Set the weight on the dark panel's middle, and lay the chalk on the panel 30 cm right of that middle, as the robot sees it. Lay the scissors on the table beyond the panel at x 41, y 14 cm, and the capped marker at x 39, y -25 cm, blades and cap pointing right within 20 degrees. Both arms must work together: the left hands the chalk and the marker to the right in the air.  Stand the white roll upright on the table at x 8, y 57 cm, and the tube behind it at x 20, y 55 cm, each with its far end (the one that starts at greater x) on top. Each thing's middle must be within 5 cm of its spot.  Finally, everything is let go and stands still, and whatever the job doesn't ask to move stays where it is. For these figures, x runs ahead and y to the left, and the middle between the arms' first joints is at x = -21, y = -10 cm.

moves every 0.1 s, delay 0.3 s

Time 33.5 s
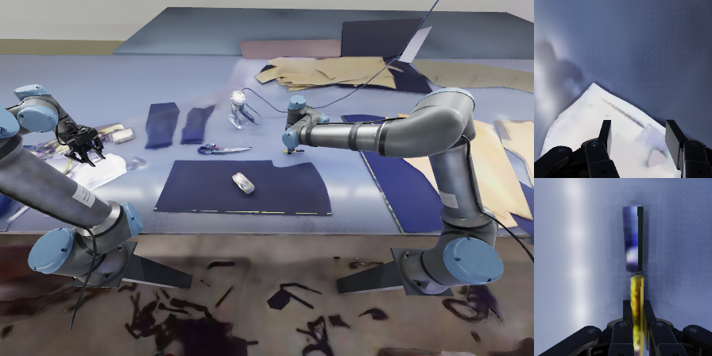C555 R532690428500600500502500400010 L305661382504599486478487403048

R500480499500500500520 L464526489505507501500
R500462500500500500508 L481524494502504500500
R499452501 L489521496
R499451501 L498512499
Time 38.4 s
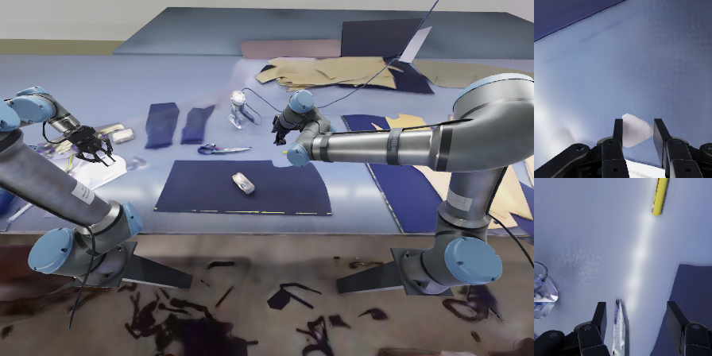C555 R507652418473586542518548414052 L324660381535590476451496413028

R467485484517491508500 L570480512490502485490
R467486485517492508500 L570481512490502484490
R466486485518492509500 L570481513490502484490
R467486484518492508500 L570480513490502484490
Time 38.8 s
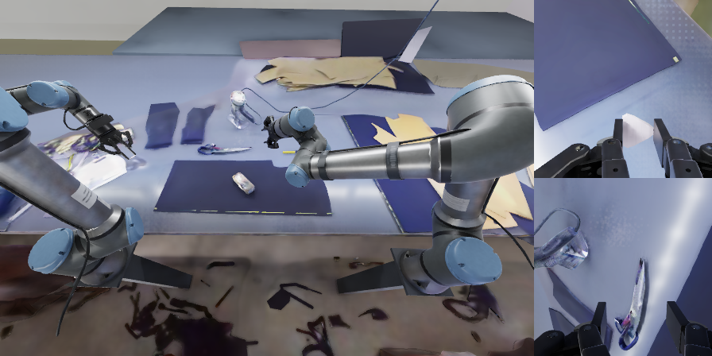C555 R496646413460573555519565427052 L347653384550579465448495414028

R467487484517492508500 L570480512490503485490
R467486484517492508500 L570480512490503484490
R466486485517492508500 L571481512490502484490
R467485484517492508500 L570480512490502484490
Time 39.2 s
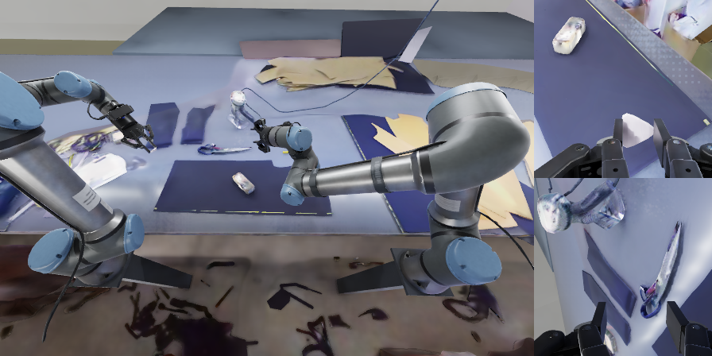C555 R484640408447554565518582446052 L373646389564562455445495416028

R468486485516492508500 L570480512490502485490
R470487485516492507500 L570480513491502484490
R471488486515493507500 L570481513491502484490
R475490487513494506500 L567482512491502485490
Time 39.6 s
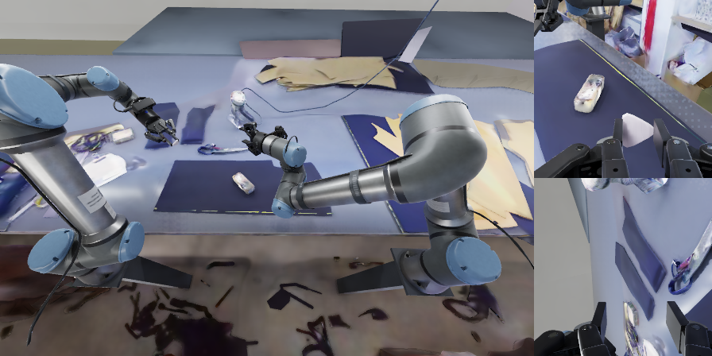C555 R471633402434530569512595470052 L403637393574539445442496419028

R477492489511495505500 L564483511491503486490
R482494491509495504500 L554485509492502488490
R484495492508496503500 L546488508493502489490
R488496493506497503500 L532491505495501493490
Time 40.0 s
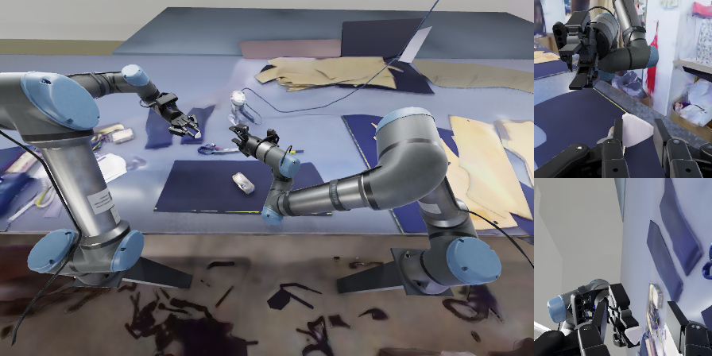C555 R462628397427513567505599487052 L425631397578519440439498421028

R489497494505498502500 L524494504497501495490
R493500496503498501500 L511497502
R496501498 L505500501
R498502499
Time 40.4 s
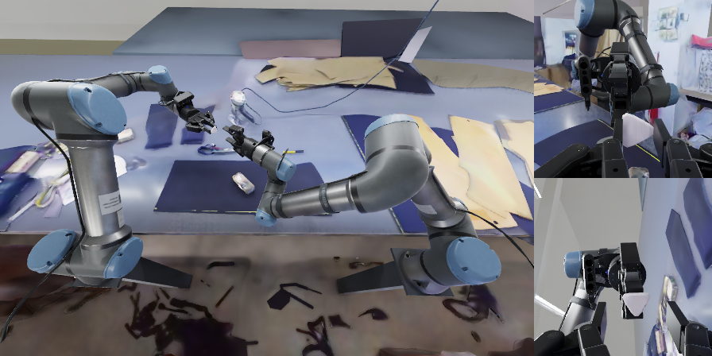C555 R456625395423502564501600498052 L444625400578502437437499422028

R499502501
R499502501
R499503501
R500502500
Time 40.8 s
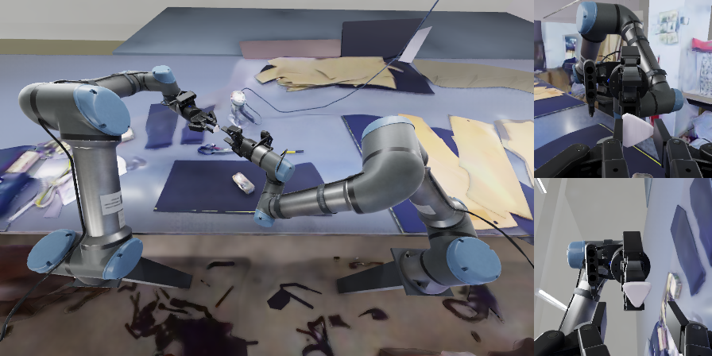C555 R455624394422500563500600500052 L445625401578500437437500422028

hold
hold
hold
hold
R495501506
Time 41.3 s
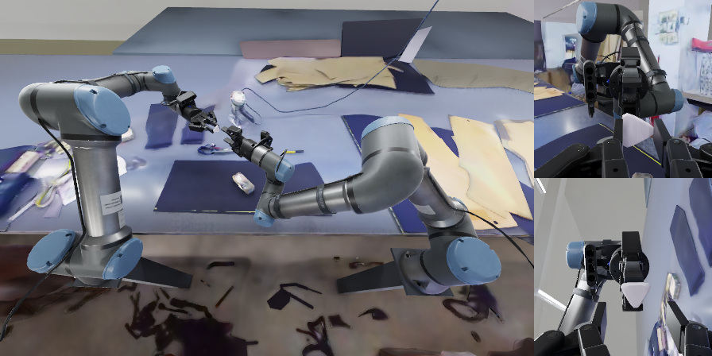C555 R455625394422500563500600500052 L446625401578500437437500422028

R489501513
R484501518
R483501518
R485502515
R486501513
R491501508
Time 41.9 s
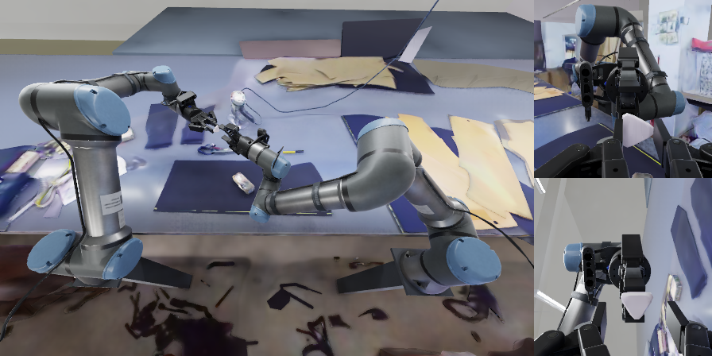C555 R451625398422500563500600500052 L446625401578500437437500422028

R493500505
R496501503
R497500503
R499501502500500500460
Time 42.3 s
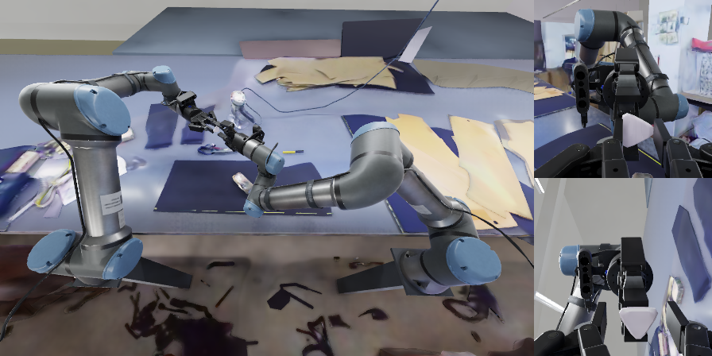C555 R446625402422500563500600500052 L446625401578500437437500422028

R499500501500500500460
R499500500500500500460
R499500500500500501465
R500499500500500501468
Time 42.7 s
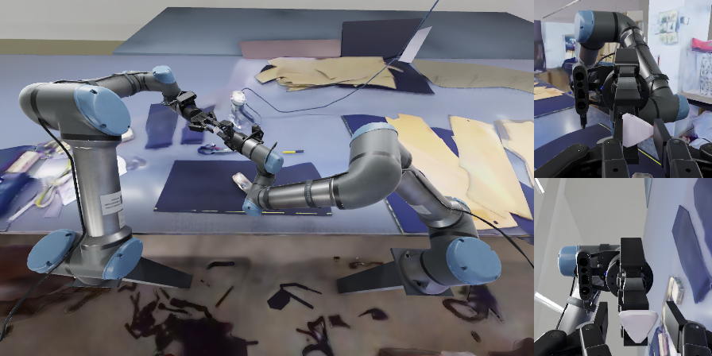C555 R445625403422500563500600500050 L446625401578500437437500422028

R500499500500500501468
R500499500499500500468
hold
L500499500500500500527
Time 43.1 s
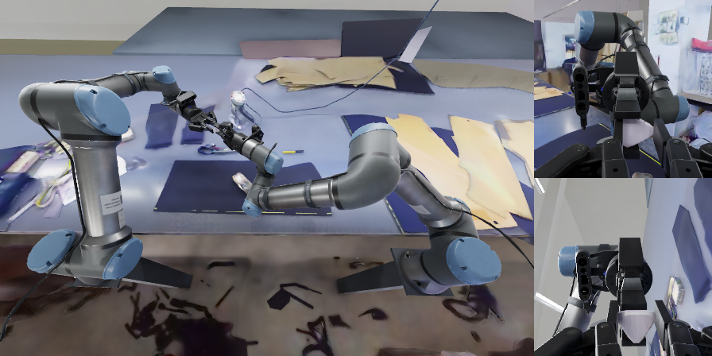C555 R445626403422500563500600501033 L445625401578500437437500422028

L500499500500500500527
L492499507500500500527
L484499513500500500520
R509499494 L468501523499499501507
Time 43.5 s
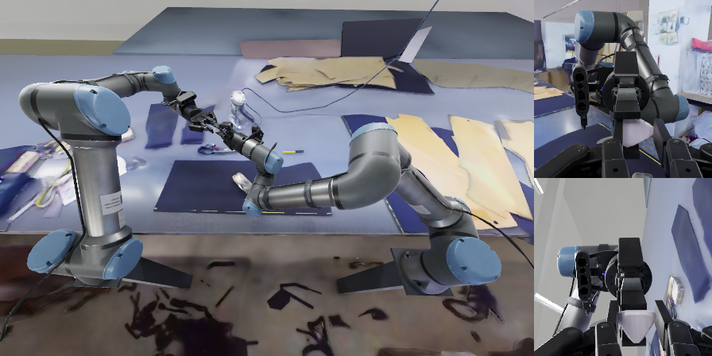C555 R445626403422500563500600500033 L445625401578500437437500422031

R518501488499500499490 L458502527
R535508481495500493490 L443505524497495506521
R546515479491500487490 L435507516496491511521
R559523479485500480490 L429509507494487516521
